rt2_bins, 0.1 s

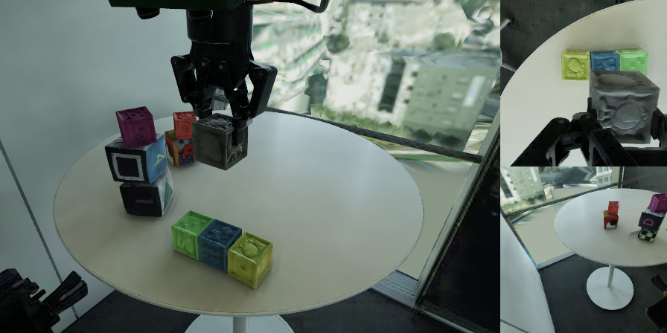R 434 -178 237, -2 -1 -100, -8 100 -1, 50. Camera 160 -412 389, 72 49 -49, 58 -82 3

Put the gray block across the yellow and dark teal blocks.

0 128 125 119 129 128 128 229
